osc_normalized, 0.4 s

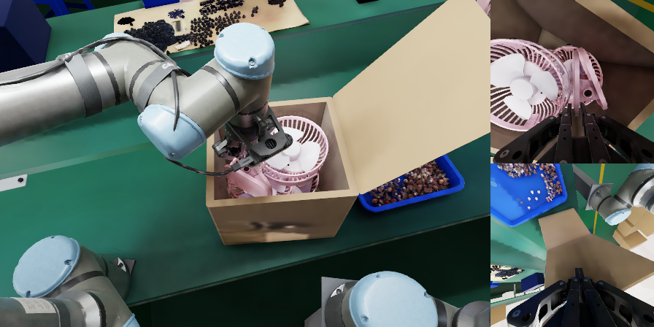R 374 -409 419, -35 75 -56, -91 -13 39, 1. L 276 -30 211, 12 9 -99, -62 78 0, 19. Camera -80 -115 761, 51 12 -85, 13 -99 -7

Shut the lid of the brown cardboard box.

[0.030, -0.022, 0.026, 0.010, -0.013, 0.012, 0.99, -0.001, 0.001, 0.074, 0.000, 0.000, 0.000, 0.52]
